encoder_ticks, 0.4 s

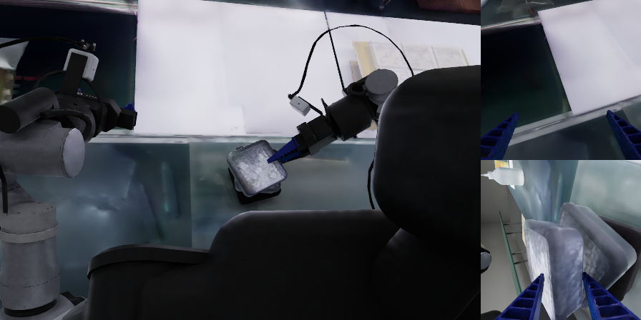R joints -46 -25 16 -50 -93 96 -105, 339 -49 110, -27 84 -47, 19 -43 -88, 45. L joints -2 29 23 -126 47 74 102, 432 318 209, 76 -22 -61, -27 -96 0, 103. Camera -6 200 867, 41 -20 -89, -8 -98 18
1525,1760,2232,1476,994,3144,848,45,2023,2378,2308,617,2581,2895,3206,103

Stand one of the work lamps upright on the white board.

1536,1748,2225,1414,987,3153,898,20,2023,2378,2308,617,2581,2895,3206,103
